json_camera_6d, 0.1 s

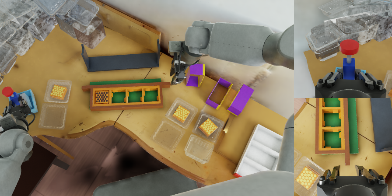R 100 -75 1108, -21 37 91, -4 -93 37, 41. L -509 0 1073, -38 -52 76, 89 -42 16, 26. Camera 1083, 0 -37 -93
{"right": {"position": [0.100, -0.075, 1.108], "rotation": [-0.978, -0.041, -0.206, -0.040, -0.928, 0.371], "gripper": 0.041}, "left": {"position": [-0.509, 0.000, 1.073], "rotation": [-0.235, -0.742, -0.628, 0.894, -0.418, 0.160], "gripper": 0.026}}

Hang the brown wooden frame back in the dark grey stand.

{"right": {"position": [0.100, -0.075, 1.108], "rotation": [-0.978, -0.040, -0.206, -0.040, -0.928, 0.370], "gripper": 0.042}, "left": {"position": [-0.511, 0.003, 1.079], "rotation": [-0.234, -0.742, -0.628, 0.894, -0.418, 0.161], "gripper": 0.000}}
